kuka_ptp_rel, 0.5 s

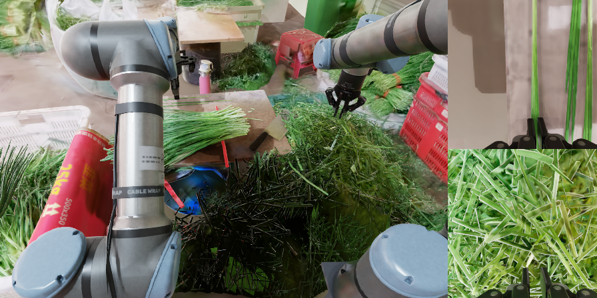R joints -86 -108 -104 -58 90 38, 570 -400 96, -1 0 -100, -57 -82 0, 15. L joints -87 -144 -57 -69 90 86, 815 215 15, 0 0 -100, -99 -12 0, 7. Camera -188 23 658, 72 -1 -69, -1 -100 0

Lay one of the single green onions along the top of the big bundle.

R: GRIP(14.7)
L: PTP_REL {A1 -0.28, A2 10.86, A3 -9.18, A4 -1.75, A5 0.00, A6 -0.29}
L: GRIP(6.2)
